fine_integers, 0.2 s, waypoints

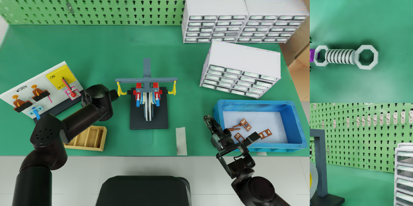R 428 -225 237, 89 44 -13, -12 -5 -99, 0. L 513 326 22, -5 33 -94, -82 -55 -15, 29. Camera 138 -19 990, 43 1 -90, 2 -100 0
42798,-22542,23740,-15009,9429,-8186,0,51337,32606,2219,-25361,13137,2811,2929

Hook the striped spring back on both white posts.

42808,-22530,23752,-15011,9432,-8194,0,51260,32988,3073,-25876,13406,1947,3042
